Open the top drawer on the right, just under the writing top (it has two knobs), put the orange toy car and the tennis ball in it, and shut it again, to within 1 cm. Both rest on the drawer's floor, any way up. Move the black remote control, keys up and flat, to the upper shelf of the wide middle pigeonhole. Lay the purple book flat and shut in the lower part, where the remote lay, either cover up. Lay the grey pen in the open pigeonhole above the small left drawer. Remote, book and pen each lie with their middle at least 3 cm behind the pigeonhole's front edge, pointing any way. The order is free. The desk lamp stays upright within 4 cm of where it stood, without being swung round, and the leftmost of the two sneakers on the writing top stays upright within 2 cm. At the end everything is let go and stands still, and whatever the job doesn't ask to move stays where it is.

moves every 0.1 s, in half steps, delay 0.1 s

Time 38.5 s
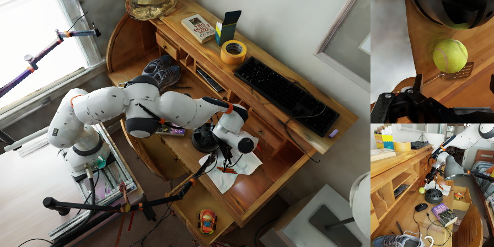C560 R565798411503579562458445572088e465679371

R489496496
R493498498
R498500497
hold
R500504497
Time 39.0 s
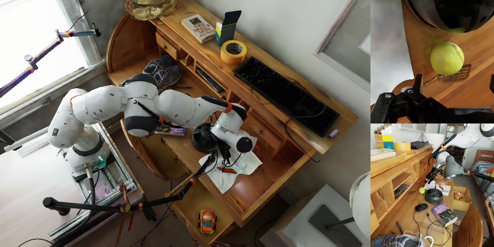C560 R563797411503579561458445572088e464677371

R503504498
R503502498
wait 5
R503526520
R503550538497500500500
R504558542
R507574552
R512582556498502501500
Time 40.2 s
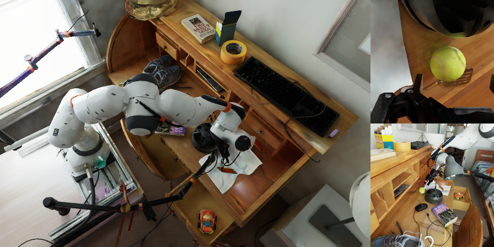C560 R562803415502580560458446573088e466680373

R516572548
R518562541
R521552534
R520536523
R519524516
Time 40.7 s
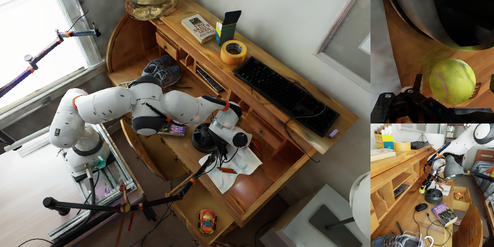C560 R562813422501581559457447573088e468686376

R517514510
R516510508
R514508509501504502460
R512510509501504502460
R509510508500504503460
